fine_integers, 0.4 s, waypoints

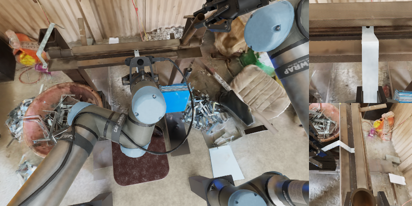R 602 -194 937, 28 64 -72, 95 -8 30, 31. L 549 2 743, 71 0 -70, 0 -100 -1, 18. Camera 228 23 1286, 33 -11 -94, -16 -99 6
60164,-19438,93686,-18760,-19263,-10253,3123,54931,216,74290,-28914,80,-12138,1787

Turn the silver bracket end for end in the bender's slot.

61377,-19506,94096,-18829,-18885,-9571,3148,54509,237,74931,-29236,124,-11482,33
